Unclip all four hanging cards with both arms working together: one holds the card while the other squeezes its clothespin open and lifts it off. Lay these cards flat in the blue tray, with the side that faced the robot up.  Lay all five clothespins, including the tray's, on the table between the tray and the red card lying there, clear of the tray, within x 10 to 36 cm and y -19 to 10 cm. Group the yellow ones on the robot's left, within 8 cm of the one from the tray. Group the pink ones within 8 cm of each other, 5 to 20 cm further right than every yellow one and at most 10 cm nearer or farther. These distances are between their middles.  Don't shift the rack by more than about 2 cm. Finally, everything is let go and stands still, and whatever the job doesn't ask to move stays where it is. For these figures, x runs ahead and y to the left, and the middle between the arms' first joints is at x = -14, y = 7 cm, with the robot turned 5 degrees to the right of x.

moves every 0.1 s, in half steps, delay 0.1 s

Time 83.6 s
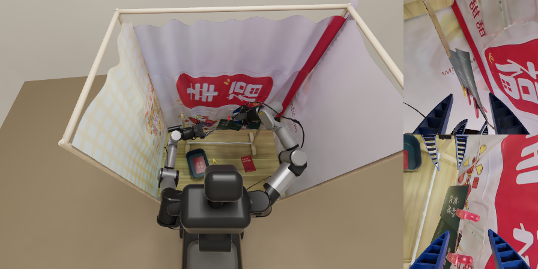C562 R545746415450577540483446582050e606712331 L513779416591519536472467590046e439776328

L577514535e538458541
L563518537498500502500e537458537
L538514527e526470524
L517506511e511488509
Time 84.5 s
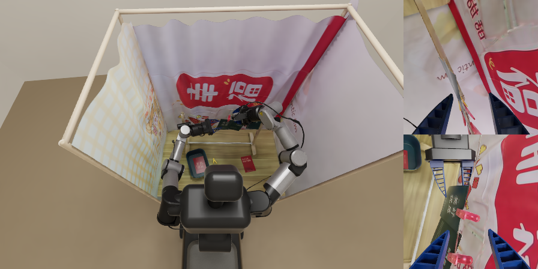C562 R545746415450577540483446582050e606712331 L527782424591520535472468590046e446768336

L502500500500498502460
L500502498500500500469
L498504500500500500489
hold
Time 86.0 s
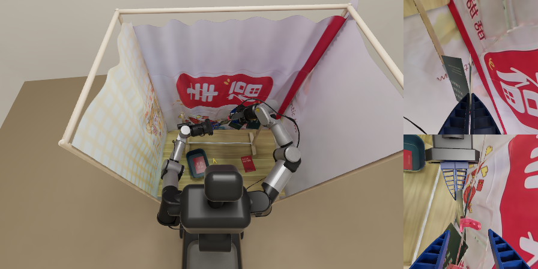C562 R541752418450579534479450584050e600714336 L527782424591520536472467590002e446768336

R489514507
R491516507
R495516506e496492500
R495516506e496490500
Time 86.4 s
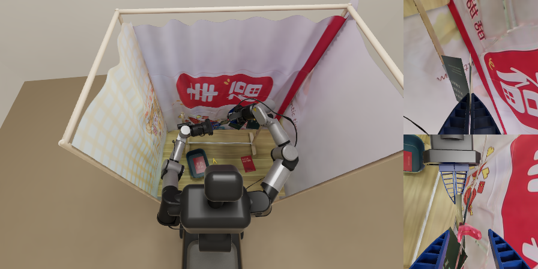C562 R538754420449580533479451584050e597714337 L527782424591520536472467590002e446768336

R499512506
R496510504
R492510505
R496508504498498500460
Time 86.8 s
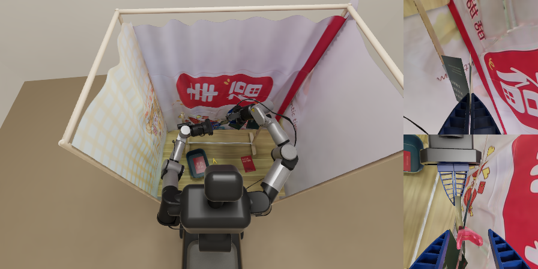C562 R537756421450580534479451584050e597714337 L527782424591520536472467590001e446768336

R500506502498500500460
R500500500500500500465
R500500498500500500482
R502500500500500500485
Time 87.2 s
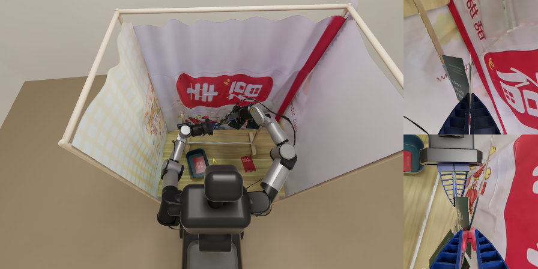C562 R537757421450580533478452585016e596714338 L527782424591520536472467590001e446768336

R502500500500500500485
R502500500500500500485
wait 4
R500478498
R502454496
R500440496
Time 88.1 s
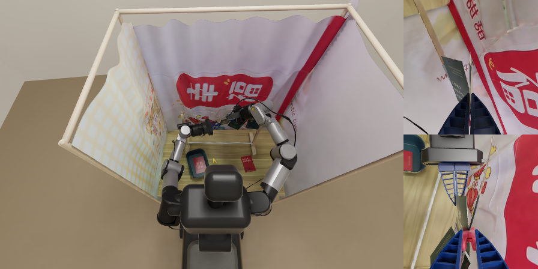C562 R538755420450580532478452585016e595713338 L527782424591520536472467590001e446768336

R498438496
R498462498
R496484500
hold
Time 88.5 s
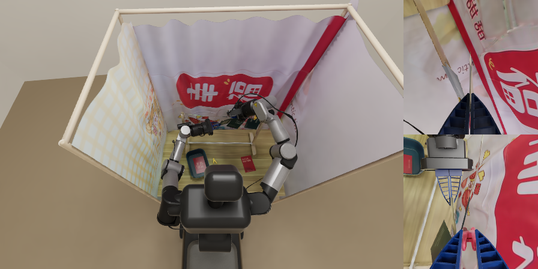C562 R538746420450580533478451585016e593709338 L527782424591520536472467590001e446768336

hold
hold
hold
hold
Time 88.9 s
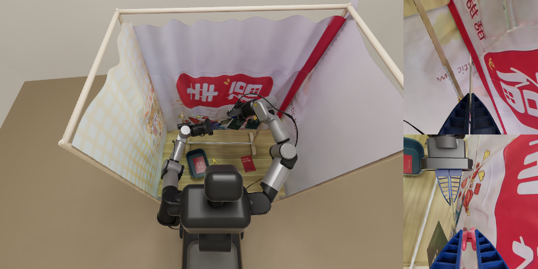C562 R538746420450580533478451585016e595709337 L527782424591520536472467590001e446768336

hold
R502506472
R505510441502498500490
R510512435
R509522437504494496490
R509532437505490494490
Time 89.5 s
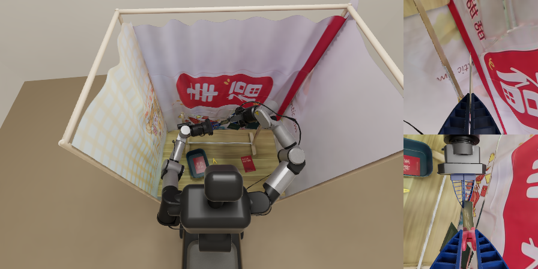C562 R539748409450580533477451584016e604709331 L527782424591520536472467590001e446768336

R508530451503492494490
R509540459505490492490
R507552461507484489490
R507548467505486492490
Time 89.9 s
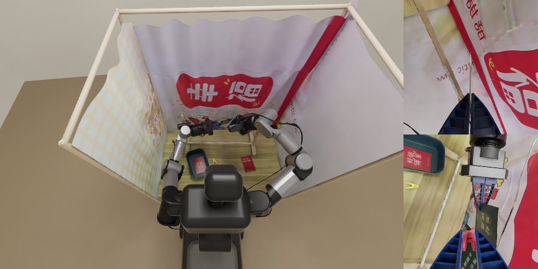C562 R539755399451581532467448579016e612710324 L527782424591520536472467590001e446768336

R506552475507486491490
R506564477509482487490
R506566475507482487490
R506564477509482489490
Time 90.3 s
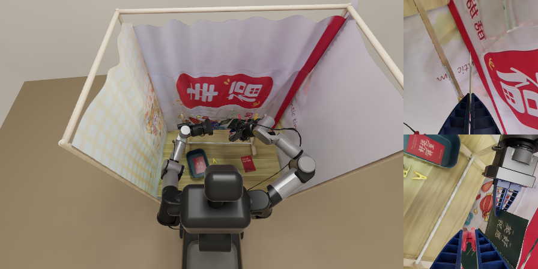C562 R540766394453583532454447571016e615713321 L527782424591520536472467590001e446768336

R506568477509480487490
R506566475507482487490
R504564478509482489490
R506568475509480487490
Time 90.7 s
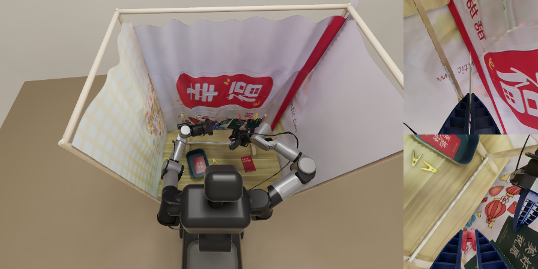C562 R541779390456584532440446559016e617716319 L527782424591520536472467590001e446768336

R506566475507482487490
R504564476509482487490
R504568474509480487490
R504564474507480489490e506532497
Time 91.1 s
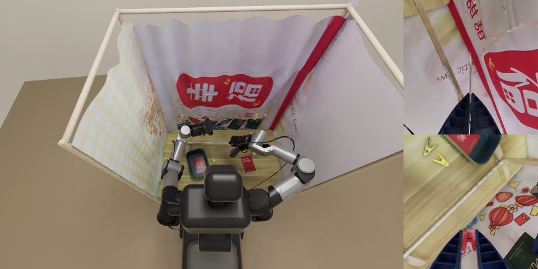C562 R542792386460586532428449546016e619719318 L527782424591520536472467590001e446768336

R504566476507482489490e506536497
R502568474509480489490
R500564474507480489490
R502566474507482487490
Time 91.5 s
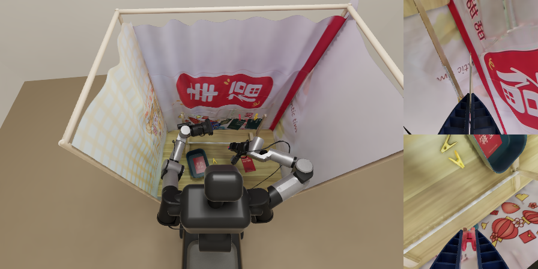C562 R543805382463587533418453531016e620725318 L527782424591520536472467590001e446768336

R502568474509480487490
R499566470505482490490
R502566472505482490490
R502568474509478487490
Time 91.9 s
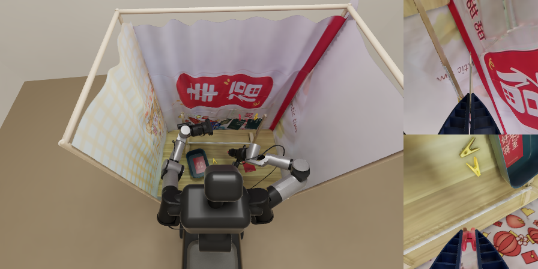C562 R543818378466588534410459516016e619731318 L527782424591520536472467590001e446768336

R502564472507480489490
R500564472507482489490
R504570474509480487490e497552490
R504568472505482490490e497548488
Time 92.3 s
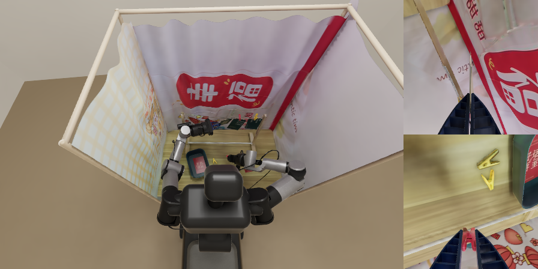C562 R543830373469588536406467499016e618738318 L527782424591520536472467590001e446768336

R504566478505486492490
R502568482505486492490
R504568478503488492490
R503540488502494496490
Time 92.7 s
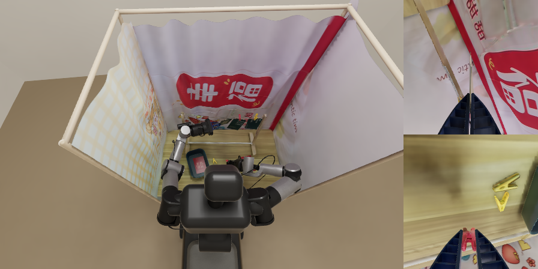C562 R544844370471588537404474486016e617747317 L527782424591520536472467590001e446768336

R501534492500498498490
R502534498
R501536494500498498490
R504530496
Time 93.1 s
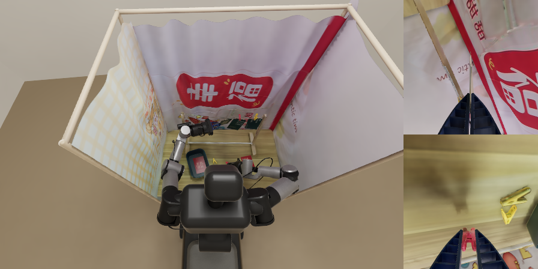C562 R544851369471588537404476484016e616752316 L527782424591520536472467590001e446768336

R502524496
R502520496
R502516498
R502516498500498500490
